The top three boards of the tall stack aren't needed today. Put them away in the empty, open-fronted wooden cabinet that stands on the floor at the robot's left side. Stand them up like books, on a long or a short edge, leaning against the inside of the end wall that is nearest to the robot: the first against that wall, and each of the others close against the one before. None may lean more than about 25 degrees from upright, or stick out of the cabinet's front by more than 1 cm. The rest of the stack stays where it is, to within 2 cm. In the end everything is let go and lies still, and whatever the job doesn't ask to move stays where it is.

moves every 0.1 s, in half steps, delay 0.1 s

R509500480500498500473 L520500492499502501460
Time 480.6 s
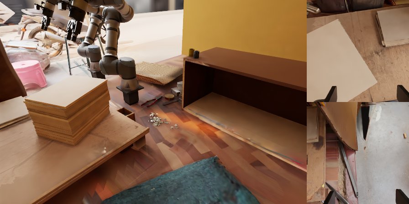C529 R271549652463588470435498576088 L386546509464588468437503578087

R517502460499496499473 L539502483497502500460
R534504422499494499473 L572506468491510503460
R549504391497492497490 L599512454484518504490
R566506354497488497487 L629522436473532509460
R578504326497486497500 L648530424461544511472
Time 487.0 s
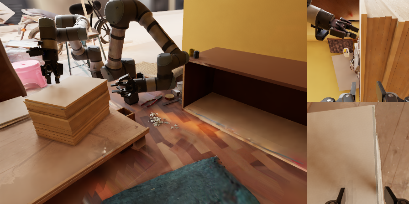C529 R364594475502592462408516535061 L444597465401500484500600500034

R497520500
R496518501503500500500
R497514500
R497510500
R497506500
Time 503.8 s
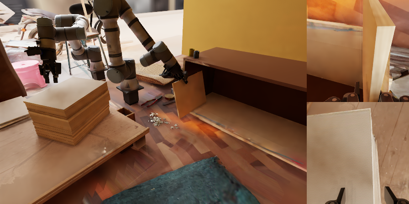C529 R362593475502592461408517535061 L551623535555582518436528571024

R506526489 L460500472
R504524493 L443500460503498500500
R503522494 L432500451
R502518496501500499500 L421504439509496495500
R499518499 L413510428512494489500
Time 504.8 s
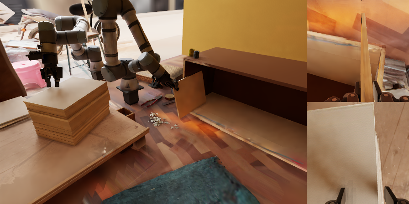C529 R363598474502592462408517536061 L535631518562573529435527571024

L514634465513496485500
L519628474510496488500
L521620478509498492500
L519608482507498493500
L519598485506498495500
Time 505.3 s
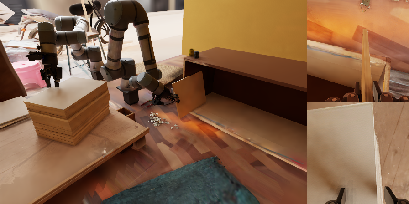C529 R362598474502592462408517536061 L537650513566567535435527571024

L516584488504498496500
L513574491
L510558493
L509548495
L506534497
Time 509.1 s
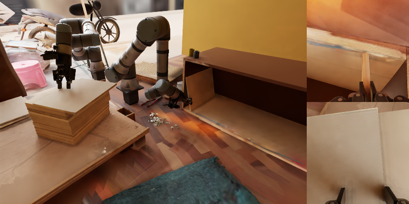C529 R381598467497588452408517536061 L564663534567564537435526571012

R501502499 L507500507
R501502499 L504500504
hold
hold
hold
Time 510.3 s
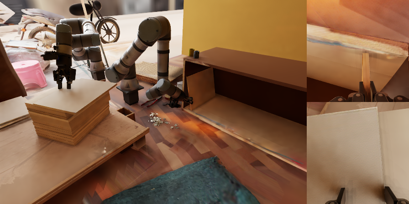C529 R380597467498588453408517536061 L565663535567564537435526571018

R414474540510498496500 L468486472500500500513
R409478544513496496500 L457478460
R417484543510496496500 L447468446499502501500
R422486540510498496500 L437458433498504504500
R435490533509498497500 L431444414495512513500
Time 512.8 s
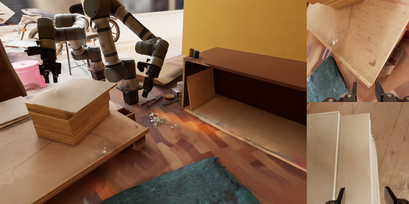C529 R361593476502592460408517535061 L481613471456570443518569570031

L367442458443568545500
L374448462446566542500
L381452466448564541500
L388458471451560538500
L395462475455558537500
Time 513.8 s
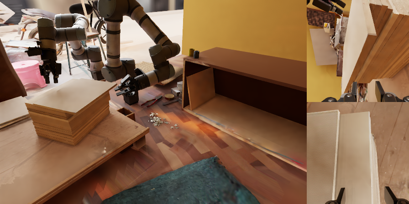C529 R361593477502592460408517535061 L447601463407516467512598516031

L448488494471540525500
L445492494475532520500
L442494494481526515500
L438496492488516511500
L437498491493510507500
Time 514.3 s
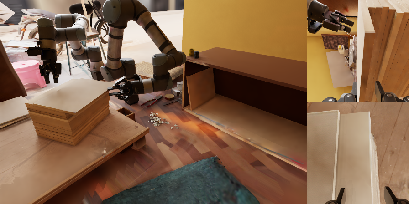C529 R361593477502592460408517535061 L439600462401502483502600502031

L441498492496506504500
L445500491
L455500493
L462500495
L475500496
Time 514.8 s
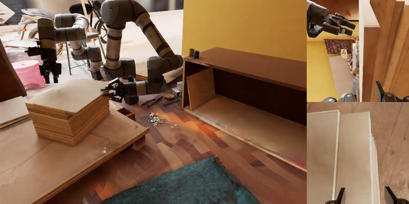C529 R361593477502592460408517535061 L431600460401500486500600500031

L484500498
L492498500
L494498500
hold
hold
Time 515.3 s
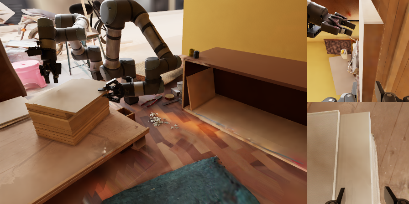C529 R361593476502592460408517535061 L429600460401500486500600500031

hold
hold
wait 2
L501500501500500500469
L501500501500500500469
L501500501500500500469
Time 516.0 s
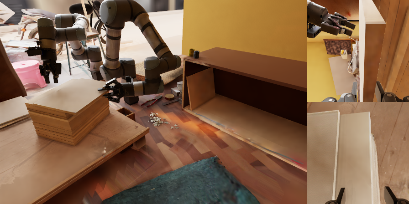C529 R361593476502592460408517535061 L428599460401500486500600500031

hold
L500500500500500500481
L500500500500500500488
L503488500500498500488
L506476497501498499488
L519456496503492500490
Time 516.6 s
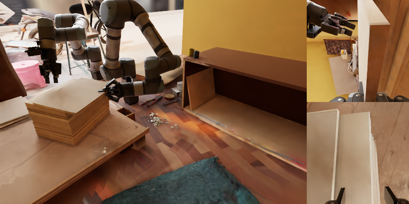C529 R361593476502592460408517535061 L429599460401501486501600500012

L530440491506488500490
L556422486510478499490
L574412483513470496490
L605406478523458492490
L630404474527450488490
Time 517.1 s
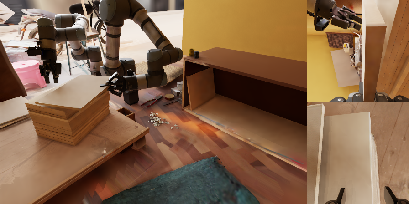C529 R361593476502592460408517535061 L436589459403503476502600504012

L658410473539438483490
L676418472545430477490
L686434473553426472490
L692448476558422471490
L687468481560422468490
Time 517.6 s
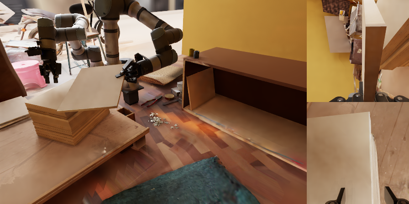C529 R361593476502592460408517535061 L460577455417522449508596528012

L686482485563420468490
L683498490566418465490
L684510495568414464490
L681524500569410463490
L680534504569406463490
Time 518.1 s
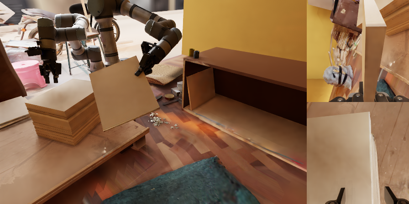C529 R361593476502592460408517535061 L484577453444552436508581559012

L672544511568404464490
L662552515565404464490
L646558522561408465490
L635564527558412465490
L622572536556414466490
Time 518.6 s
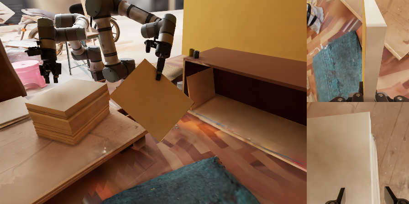C529 R361593476502592460408517535061 L508585456487581444486555582012

L615576543556414466490
L602576550555418468490
L592576557555422468490
L579570558553430469490
L567564560552436471490
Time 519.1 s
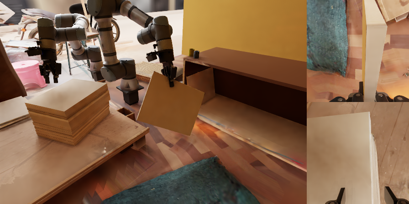C529 R361593476502592460408517535061 L524598464520594473457534584012

L555554556548446475490
L546544552546452479490
L538532547542462483490
L533524538539468486490
L526516531531476490490
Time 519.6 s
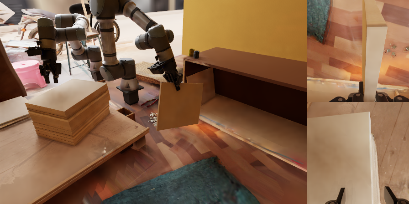C529 R361593476502592460408517535061 L531605472534594503439520576012

L522510523526482492490
L514504515517488495490
L508502509511492498490
L504500502507496499490
hold
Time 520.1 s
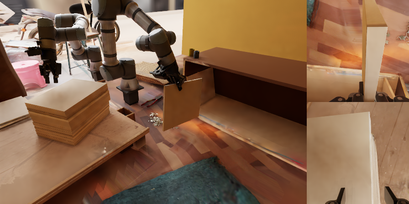C529 R361593476502592460408517535061 L534606475536592516433514573012

hold
hold
L507502513
L515502527499500499490
L528504556497500497490
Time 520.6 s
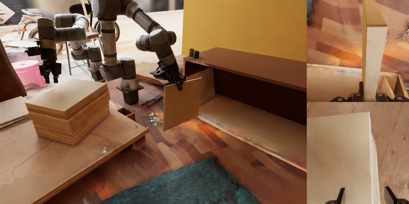C529 R361593476502592460408517535061 L534606476536592517433513573012

L538506579496500496490
L552506602493500496490
L560508619492500494490
L565508631492500494490
L566508635492500494490
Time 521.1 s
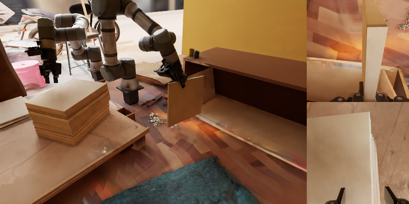C529 R361593476502592460408517535061 L542607489538591515433516573012

L561510635493500493490
L555512632495500494490
L547514626495500494490
L540518622496500493490
L534520616496500493490
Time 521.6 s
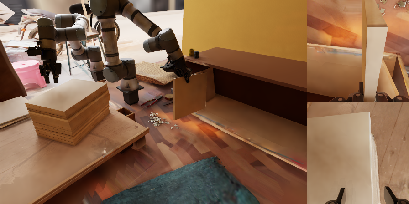C529 R361593476502592460408517535061 L550609509541590512434520572012

L529520610496500493490
L528518603496500493490
L525518597496500496490
L521522587499500493490
L516526578499500490490
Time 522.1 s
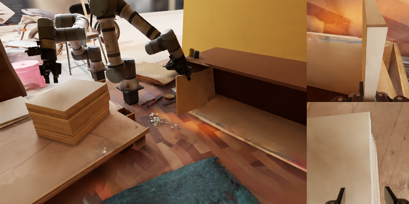C529 R361593476502592460408517535061 L555612525544589511434523572012

L509536563502498487490
L503542547505498485490
L499544534506496483490
L495548524506496483490
L494544517506496486490
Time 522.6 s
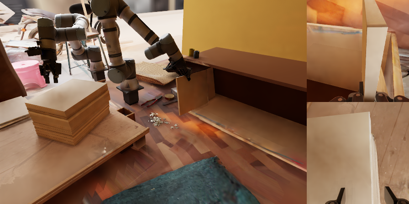C529 R361593476502592460408517535061 L556618533550586513435527571012

L493540512505498487490
L493532507505498490490
L493526504504498493490
L494518503
L496512501
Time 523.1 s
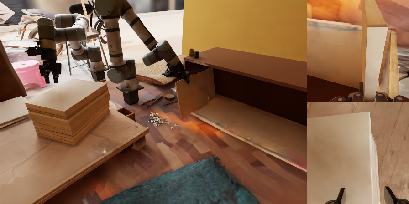C529 R361593476502592460408517535061 L555623534554583516436528571012

L496506501
L497504500
hold
hold
hold
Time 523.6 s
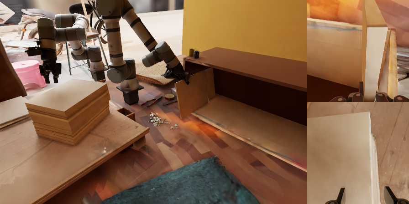C529 R361593476502592460408517535061 L555624534554582517436528571012

hold
hold
hold
R501506499 L500498500500500500514
R503512494501502501500 L500498500500500500512
R506520492 L500498500500500500512
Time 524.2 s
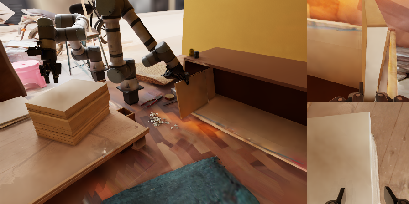C529 R361593476502592460408517535061 L555624534555582517436528571012

R509530489 L500498500500500500512
R512534489501502499500 L493498496500500500507
R510536490 L486498488
R509532492 L472498479
R507530493501502499500 L460498469501500499500
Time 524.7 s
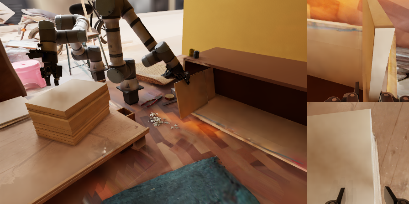C529 R362597475501592460408517536061 L554624533555582517436528571024

R506528497 L445498459504498499500
R504526499504500499500 L432500451506498497500
R503520500 L420504438509496495500
R503514500 L410506428512494489500
R501508499 L413534419518492484500
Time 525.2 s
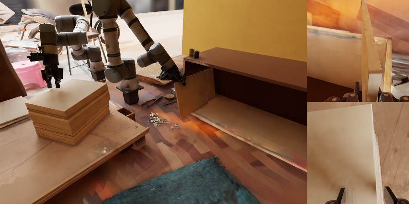C529 R363600475502592462408517536061 L545623526556581519435528571024

R499506499 L422560414522490477500
R499504499 L451592425523490475500
L479618437522492477500
L502630452518494481500
L514634462515494483500
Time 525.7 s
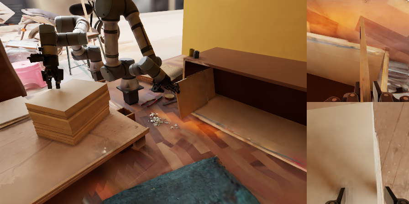C529 R363601475502593462408517536061 L537635515563571531435527571024

L519630471510496488500
L522622477509496489500
L520610481506498492500
L520600484506498495500
L517586486
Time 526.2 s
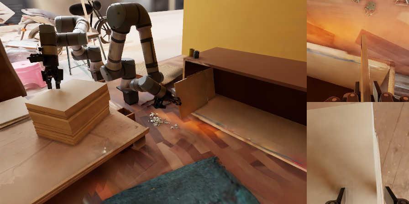C529 R363601475502593462408517536061 L540653510566566535435527571024

L514574489
L512560492503500497500
L509550492
L506534495
L503522497
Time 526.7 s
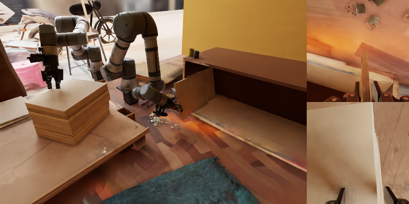C529 R363601475502593462408517536061 L542663509567565537435527571024

L501514499
L500508500
L500504500
hold
hold
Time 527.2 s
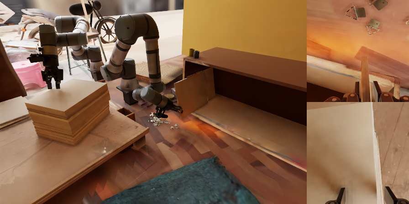C529 R363601475502593462408517536061 L542664509567564537435527571024

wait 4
R504502499 L500500500500498500476
R510500496499500501500 L500500500500498500476
R517500495 L500500500500498500476
R524500491496502501500
R532500487494502503500 L507494507500500500488
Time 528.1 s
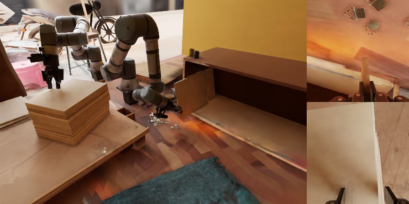C529 R364601474501592462408517536061 L542665509567564537435527571012

R537502484494502503500 L514490515500500500488
R543504482494502503500 L529488528500500500488
R546506482494502503500 L541488541
R549504479493500504500 L554492551
R549504479491500503500 L562494560
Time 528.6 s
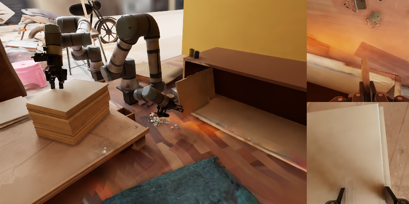C529 R369600472500591459409516537061 L546663512567564537435527571012

R549504479491500503500 L564498563
R550504480491502503500 L564500563
R550504480491502503500 L560502561
R549504482491502503500 L558504558
R543504482493502504500 L553506554
